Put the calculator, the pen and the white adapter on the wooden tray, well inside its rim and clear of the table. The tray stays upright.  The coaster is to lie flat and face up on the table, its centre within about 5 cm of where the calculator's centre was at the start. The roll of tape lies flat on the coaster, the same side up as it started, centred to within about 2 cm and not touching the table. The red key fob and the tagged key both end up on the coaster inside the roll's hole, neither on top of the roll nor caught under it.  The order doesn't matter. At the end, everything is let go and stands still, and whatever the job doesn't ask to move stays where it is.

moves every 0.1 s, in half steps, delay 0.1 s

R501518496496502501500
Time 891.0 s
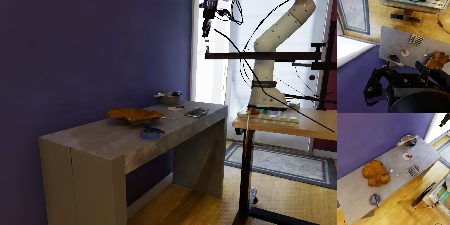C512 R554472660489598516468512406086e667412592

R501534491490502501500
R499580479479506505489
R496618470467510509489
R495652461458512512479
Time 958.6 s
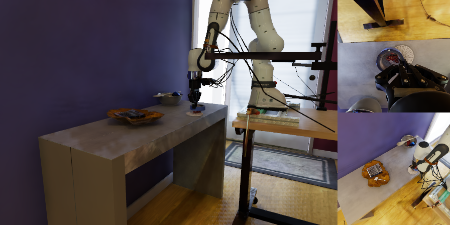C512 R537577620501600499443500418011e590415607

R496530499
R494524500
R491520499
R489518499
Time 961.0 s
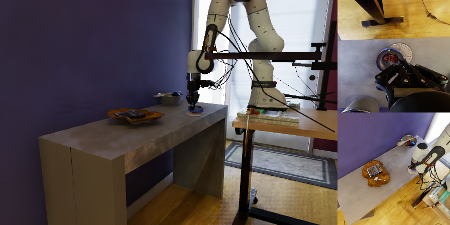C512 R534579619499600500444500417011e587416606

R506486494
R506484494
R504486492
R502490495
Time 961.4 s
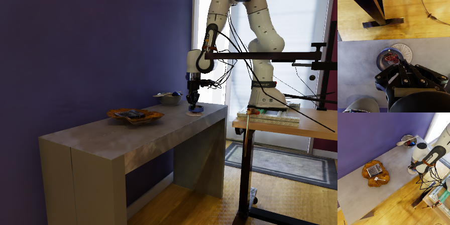C512 R534578618501600500443500418011e588416605

R506494498
R507500502
R507502502
R505502502
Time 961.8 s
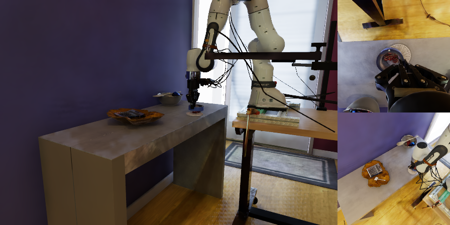C512 R535577618501600500443500418011e589415605

hold
hold
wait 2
R496504499504500501490
R494508496508500497490
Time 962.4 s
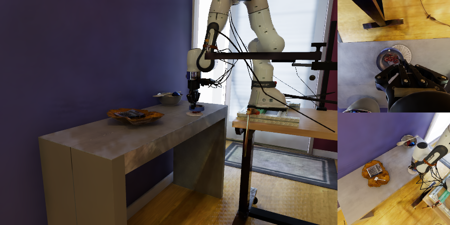C512 R535577618501600500443501418011e589415605

R494514496508500497490
R496520493508502497490
R499528496507502496490
R499532503509500495490
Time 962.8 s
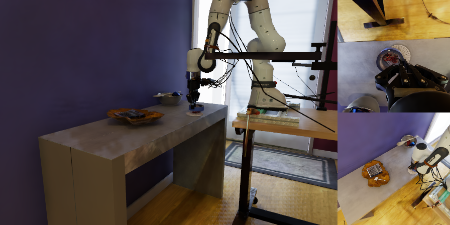C512 R535577617501600503443503418011e589415603

R501530508507500496490
R499526511506500498490
R498520511
R498516513
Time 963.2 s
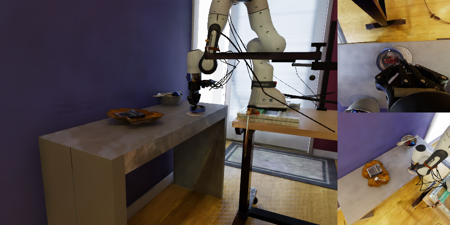C512 R537579617503600504443505418011e588416602

R498516513
R503514514
R505514513
R505514515
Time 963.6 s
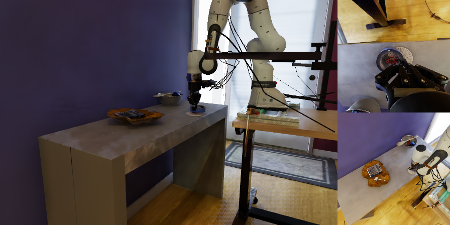C512 R537579618503600504443506418011e588416602

R503514514
R499512511
R498512511
R495512510
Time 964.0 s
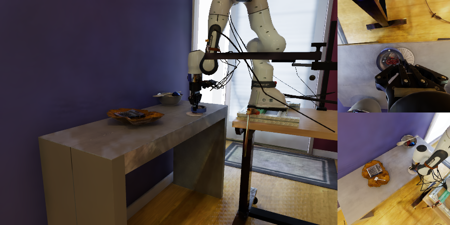C512 R538579618504600505443506418011e588416602

R495512510
R497512510
R498510507
R499508503
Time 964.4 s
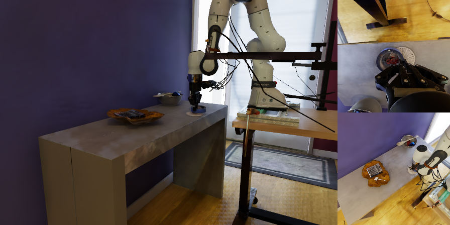C512 R538580619502600506443506418011e587417602

R500508500
R500508500
R500502500
R500496500
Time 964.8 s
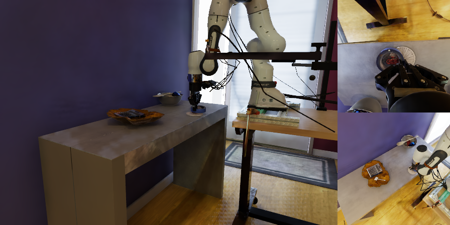C512 R538580619502600506443506418011e587417602

R500488500
R500482500
R496482499
R491482492
R485482488
R482484485
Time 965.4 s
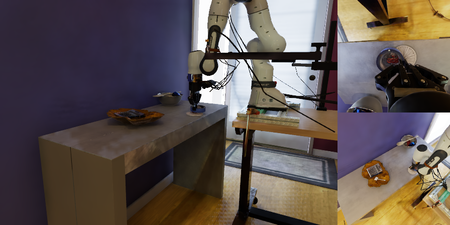C512 R537579620502600507444506418011e587417602

R482484485
R483486487
R487488487
R492490490
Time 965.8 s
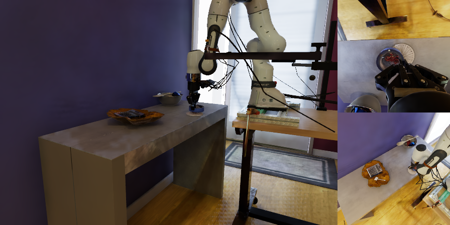C512 R535579620501600506444506417011e587417601

R497490491
R497492491
R499492490
R497492491
R497492491
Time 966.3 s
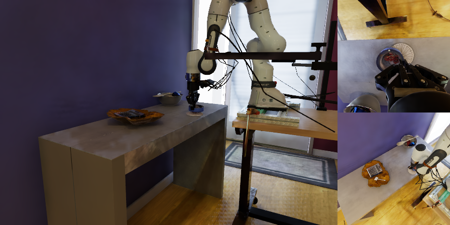C512 R534579619502600506444506417011e587417601

R497492492
R501494496
R501494497
R502494499
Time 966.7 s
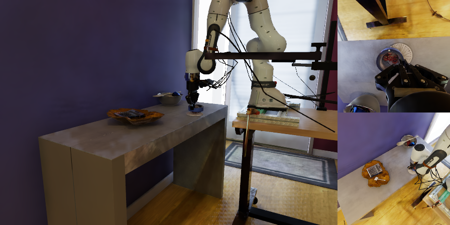C512 R534578618503600506443507418011e588417601

R502494499
R502494499
R501496497
hold
